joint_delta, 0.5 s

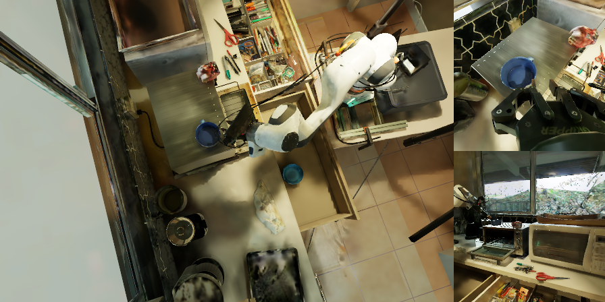R joints 18 21 10 -77 -49 111 -95, 736 191 581, 54 -45 -71, -69 -72 -7, 37. Camera 796 507 1773, -3 -18 -98, -98 19 0

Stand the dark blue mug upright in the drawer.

R498512499512499508494499
